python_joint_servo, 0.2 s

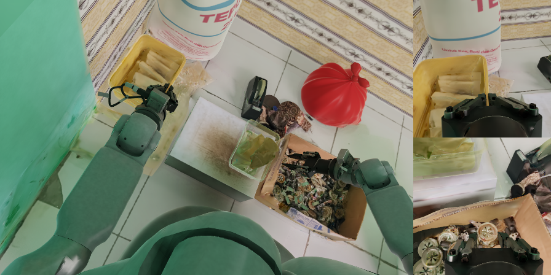R joints -19 72 -31 43 0 -4 -52, 509 -33 66, 3 56 -83, 100 -6 0, 36. L joints 90 -67 -46 -102 -23 22 2, 419 437 211, 80 12 -58, 11 -99 -6, 3. Camera -8 312 1034, 39 -6 -92, 50 -83 26
right.servo_j([-0.334, 1.253, -0.534, 0.745, -0.001, -0.070, -0.916])
right.gripper.move(0.036)
left.servo_j([1.568, -1.167, -0.795, -1.774, -0.409, 0.387, 0.036])
left.gripper.move(0.003)

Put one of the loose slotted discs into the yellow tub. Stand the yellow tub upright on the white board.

right.gripper.move(0.000)
left.servo_j([1.581, -1.190, -0.776, -1.833, -0.395, 0.410, 0.004])
left.gripper.move(0.000)
